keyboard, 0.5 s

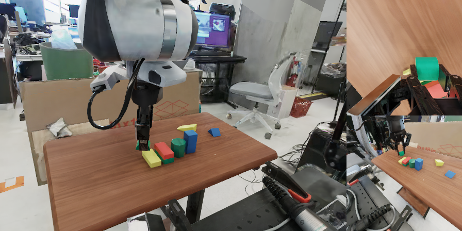R -51 283 472, -2 100 2, -4 -2 100, 30. Camera 339, 3 40 92, 100 -8 0

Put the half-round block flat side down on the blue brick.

> d55 r19 w37 q13 x30
